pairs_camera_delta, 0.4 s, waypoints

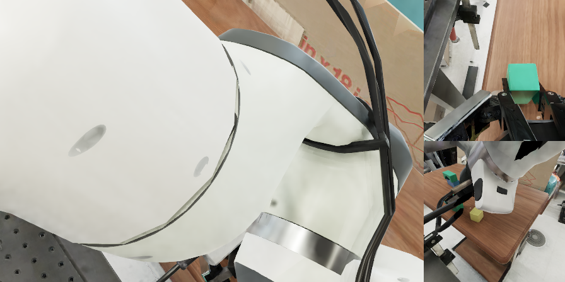R 5 114 738, -49 -8 87, 72 -60 36, 29. Camera 731, 0 -51 -86

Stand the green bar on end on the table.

position x=+2 y=+0 z=+2 rotation rx=+0.2 ry=+0.2 rz=+0.1 grip=+27
